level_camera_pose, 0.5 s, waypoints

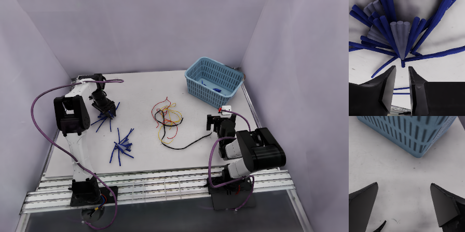R 226 797 528, 3 22 97, 100 -8 -1, 86. L -368 834 579, 0 100 -3, 60 3 80, 23. Camera 864, -1 82 57, 100 1 0
R556699382503522597600492499086 L408709395500600497560503580023

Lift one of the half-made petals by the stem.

L408709395500600498561502579023
